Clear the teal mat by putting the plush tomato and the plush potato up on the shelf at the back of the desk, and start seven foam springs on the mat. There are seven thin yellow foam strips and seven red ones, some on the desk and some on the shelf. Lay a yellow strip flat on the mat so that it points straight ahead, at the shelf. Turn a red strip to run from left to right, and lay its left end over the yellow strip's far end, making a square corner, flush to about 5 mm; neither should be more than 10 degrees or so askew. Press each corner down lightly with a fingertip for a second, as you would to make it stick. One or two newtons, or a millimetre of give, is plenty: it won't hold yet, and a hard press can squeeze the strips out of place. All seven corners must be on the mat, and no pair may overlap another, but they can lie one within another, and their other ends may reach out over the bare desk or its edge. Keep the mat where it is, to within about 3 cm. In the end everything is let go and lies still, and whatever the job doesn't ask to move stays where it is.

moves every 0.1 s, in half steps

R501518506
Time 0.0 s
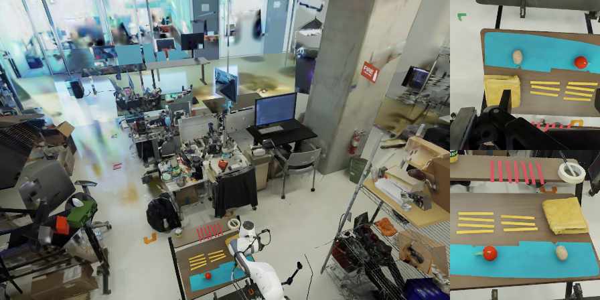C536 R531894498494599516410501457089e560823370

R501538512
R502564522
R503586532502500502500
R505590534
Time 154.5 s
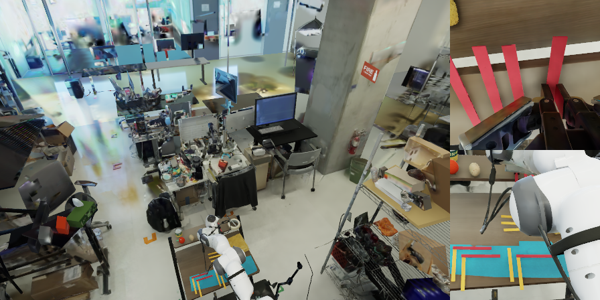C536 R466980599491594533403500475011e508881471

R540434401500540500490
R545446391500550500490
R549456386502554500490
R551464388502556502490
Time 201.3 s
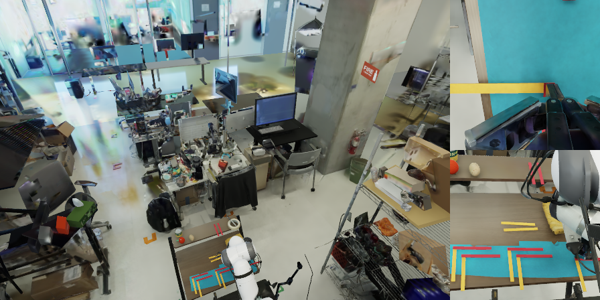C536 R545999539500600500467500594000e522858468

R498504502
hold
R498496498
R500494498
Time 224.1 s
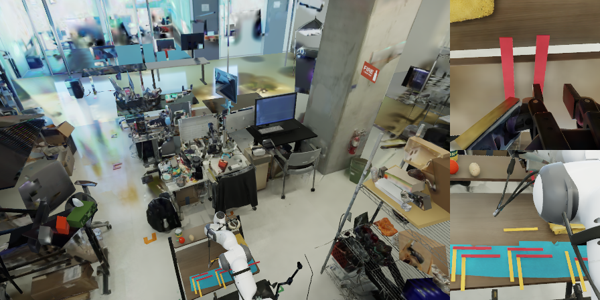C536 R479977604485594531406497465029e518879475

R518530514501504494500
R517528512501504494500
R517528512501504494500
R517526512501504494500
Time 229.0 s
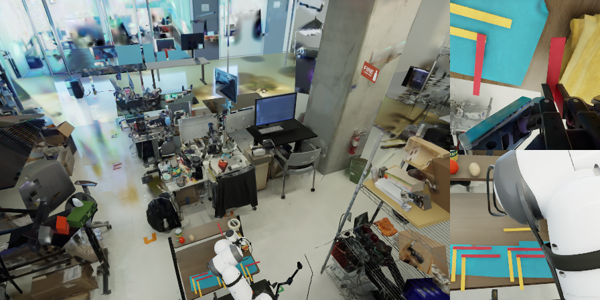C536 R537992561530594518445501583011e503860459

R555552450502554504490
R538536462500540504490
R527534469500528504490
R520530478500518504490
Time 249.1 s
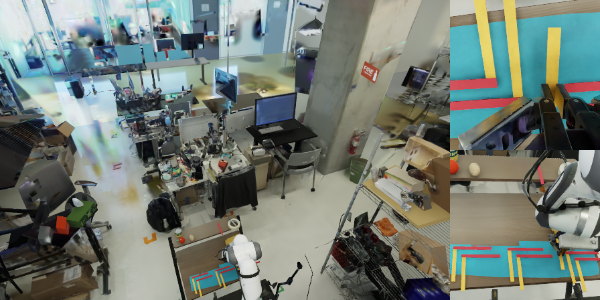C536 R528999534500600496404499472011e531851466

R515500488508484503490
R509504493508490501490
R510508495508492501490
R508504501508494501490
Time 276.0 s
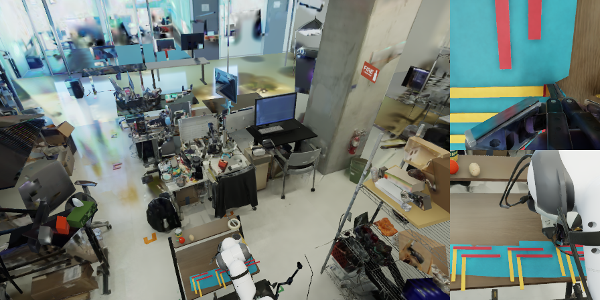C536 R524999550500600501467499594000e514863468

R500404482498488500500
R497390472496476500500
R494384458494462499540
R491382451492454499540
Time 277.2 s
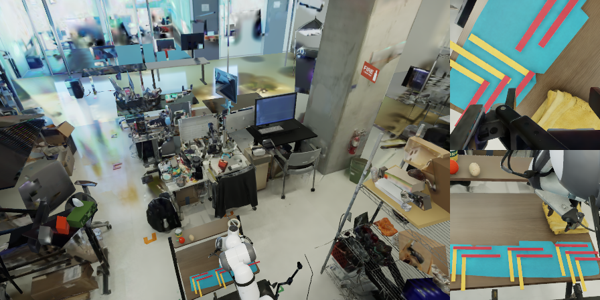C536 R516979545499600502416498555084e520839452

R482408419494446499509
R482410417496444498500
R477412416496444498500
R477414414496444498500
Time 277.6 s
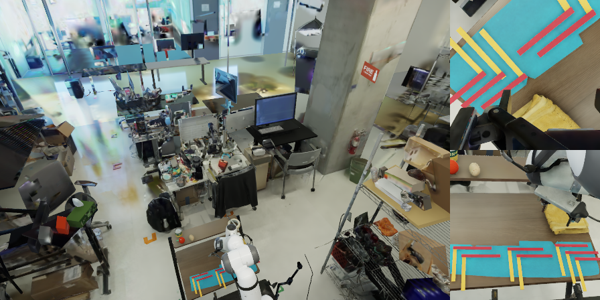C536 R512969539500600502405499530089e524832445

R475416414496446498500
R475418414496446498500
R475420414496446498500
R477420416496446498500
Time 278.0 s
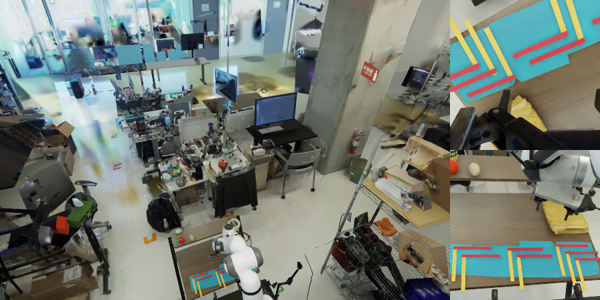C536 R507960533500600502400500503089e528826437

R477422416496444498500
R479422416496444498500
R477422416496450498500
R477420416496454498500
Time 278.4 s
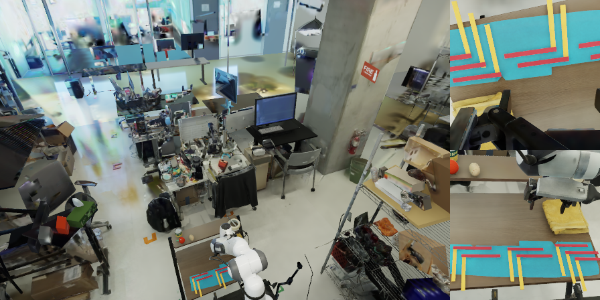C536 R502950526500600501403500477089e532822429

R482426421498468498500
R488434427498482498500
R500454438498490498500
R509472449
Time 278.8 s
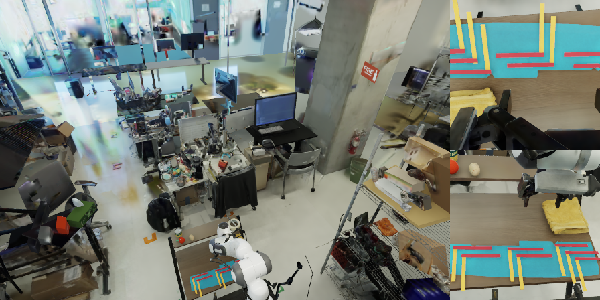C536 R498943521499600501406499467089e536819423

R514484458
R514490464
R515490466
R511490471
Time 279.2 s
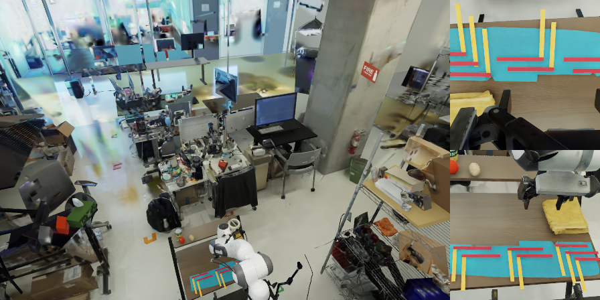C536 R499942518500600500406500465089e538818421

R508488479
R505492489
R504496498
hold
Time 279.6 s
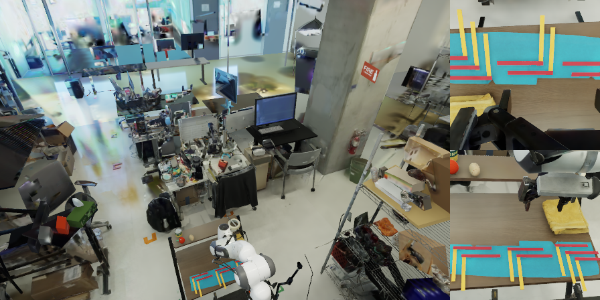C536 R499941515500600500406500466089e540818419

R500504504
R498504504
R499504506
R499504506
R499504506
R499504506
R499504506
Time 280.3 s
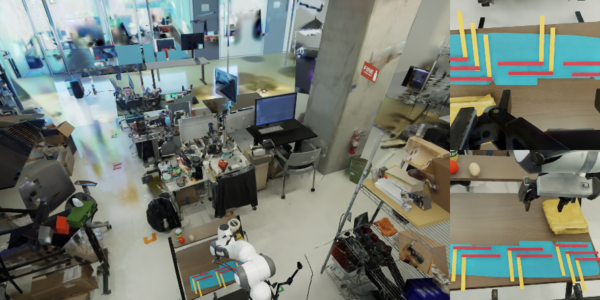C536 R500941515500600499406500466089e540818419

R499502506
R499502506
R497500506
R497498506
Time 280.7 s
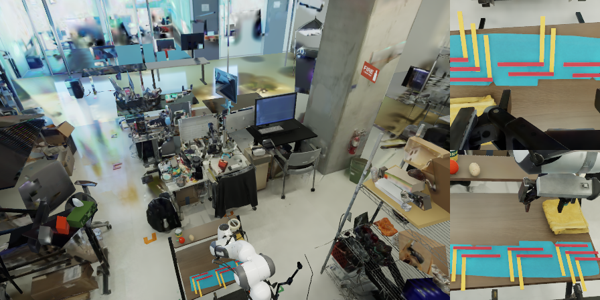C536 R500941515500600499406500466089e540818419

R497498506
R498498504
hold
hold
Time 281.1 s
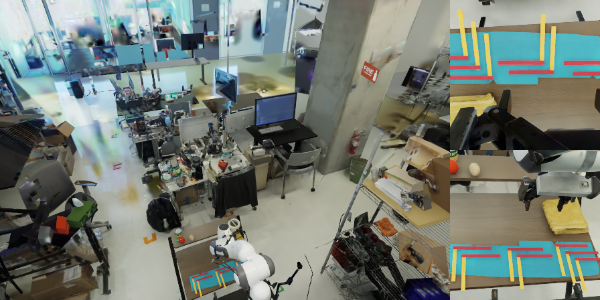C536 R499941516500600500406500466089e540818420

hold
hold
hold
hold
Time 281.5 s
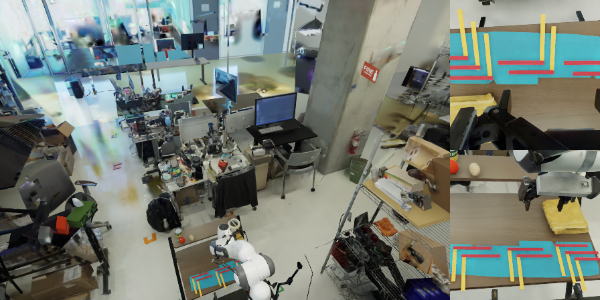C536 R499941516500600500406500466089e540818420

hold
hold
hold
hold
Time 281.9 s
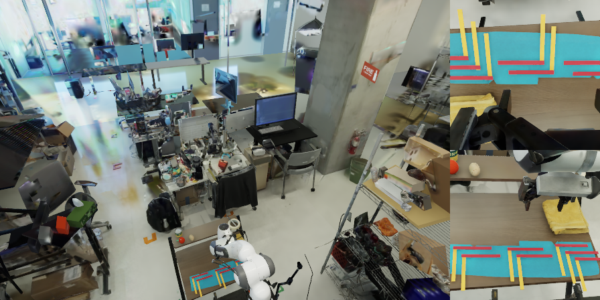C536 R499941516500600500406500466089e540818420

hold
hold
hold
hold
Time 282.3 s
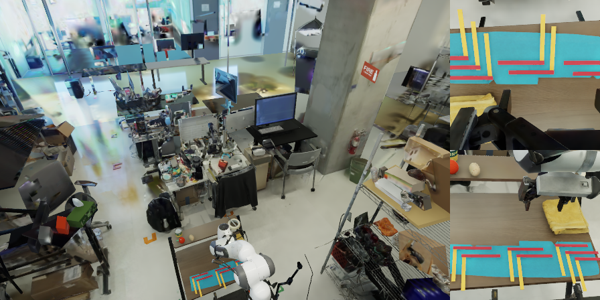C536 R499941516500600500406500466089e540818420

done
